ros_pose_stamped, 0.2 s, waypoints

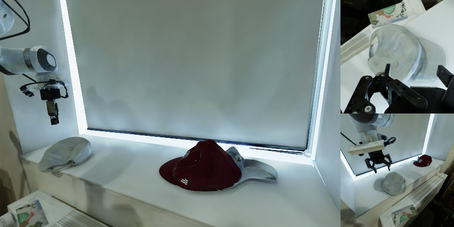R 625 286 156, -13 -10 -99, 68 72 -17, 87. Camera 57 -441 339, 94 28 -21, 28 -96 -5
pose: {position: {x: 0.6254, y: 0.2862, z: 0.1562}, orientation: {x: -0.369, y: -0.925, z: 0.073, w: 0.043}}
gripper: {position: 0.0874}

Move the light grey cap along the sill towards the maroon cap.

pose: {position: {x: 0.6344, y: 0.2891, z: 0.1542}, orientation: {x: -0.378, y: -0.921, z: 0.090, w: 0.038}}
